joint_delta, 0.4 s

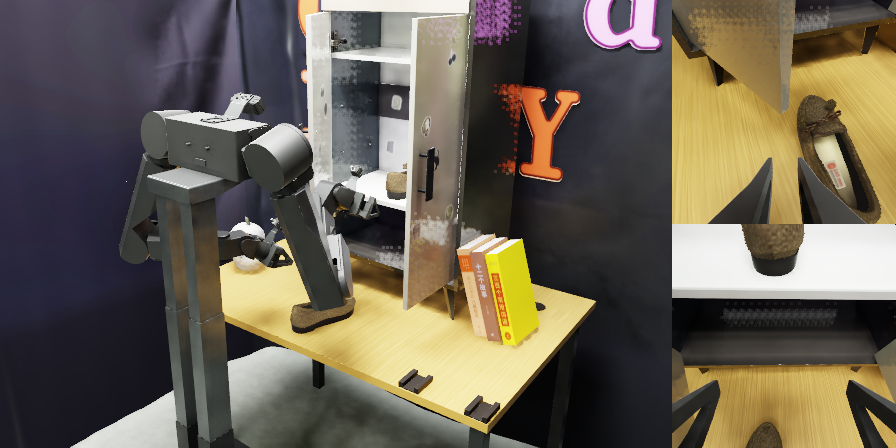R joints -17 7 37 -113 11 -37 74, 452 -94 336, 85 -3 -52, -2 -100 2, 99. L joints -5 -25 -60 115 7 44 -33, 281 56 185, 81 -27 -53, -31 -95 1, 19. Camera -984 -1206 952, 72 61 -34, 65 -76 0

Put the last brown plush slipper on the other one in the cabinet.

R598505527460536467460501 L546425544538592434558481
